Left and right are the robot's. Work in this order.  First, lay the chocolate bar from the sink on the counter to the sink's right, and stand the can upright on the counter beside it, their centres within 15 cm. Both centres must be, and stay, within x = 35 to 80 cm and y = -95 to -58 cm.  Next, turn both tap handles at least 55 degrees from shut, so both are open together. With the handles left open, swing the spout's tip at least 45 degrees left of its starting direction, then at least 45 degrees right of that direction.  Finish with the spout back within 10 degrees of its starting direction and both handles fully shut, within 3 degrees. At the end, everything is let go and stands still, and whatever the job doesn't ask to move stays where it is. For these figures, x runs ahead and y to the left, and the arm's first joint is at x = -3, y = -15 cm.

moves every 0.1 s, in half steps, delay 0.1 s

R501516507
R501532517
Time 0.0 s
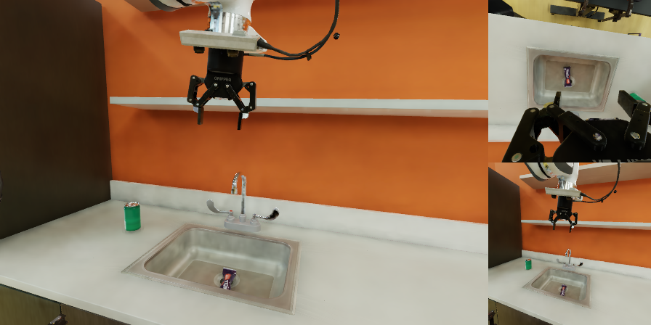C509 R485503387492599507401491514087e419431285

R504564533499500498500
R504590549497498497500
R504622567
R504642580496498495500
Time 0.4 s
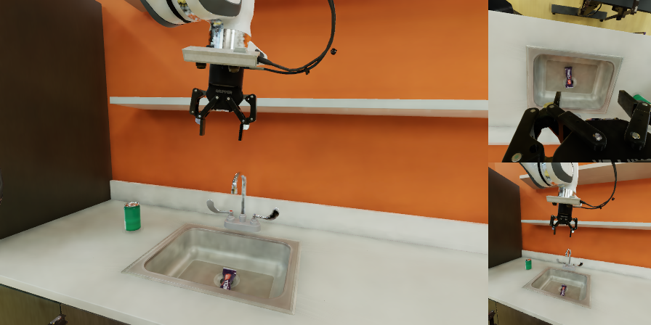C509 R486514392493600506401492514087e421431291

R505658587
R508664590496498495500
R509666592
R510664593496498495500
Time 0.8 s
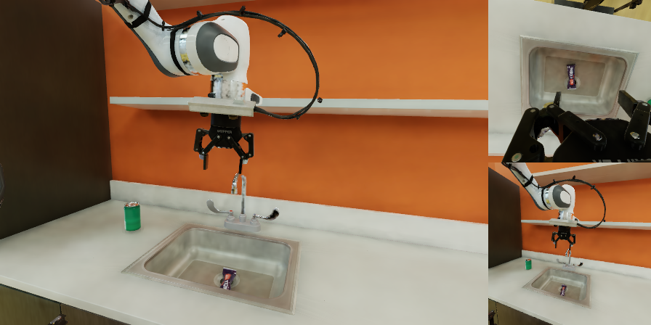C509 R486538404496600504401495513087e425432307

R511664590496498495500
R514664588496496495500
R517666585497496497500
R517670582497496497500
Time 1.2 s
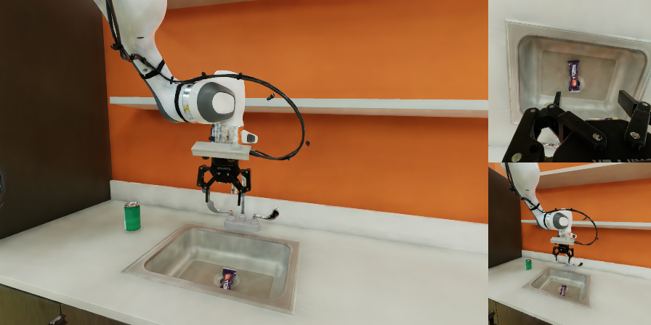C509 R486560413498600501401497513087e428437325

R518674574
R518678568499496496500
R519678557
R518678550
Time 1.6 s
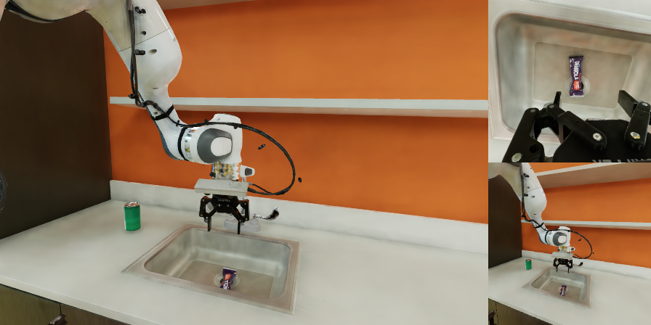C509 R487585421500600499401500512087e432448345

R517660538
R517642533
R515606527
R513578525
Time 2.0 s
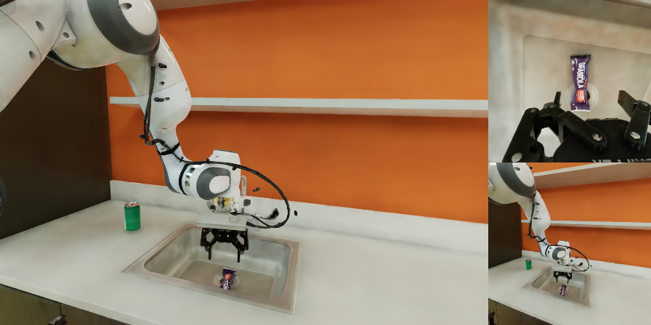C509 R487612424501600498401501512087e437463359

R511542522
R510518521
R505504519
R504498517
